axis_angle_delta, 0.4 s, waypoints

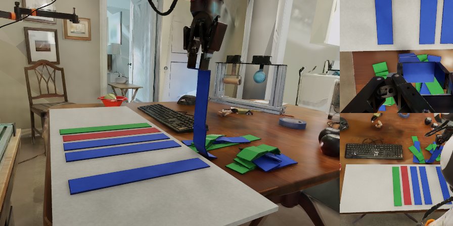R 514 -185 244, -8 1 -100, 0 100 1, 49. Camera 199 -654 249, 46 86 -22, 89 -46 5

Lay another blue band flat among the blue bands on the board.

position: -15.8 0.1 -6.6; rotation: -0.08 1.00 0.02 8.7; gripper: 3.6
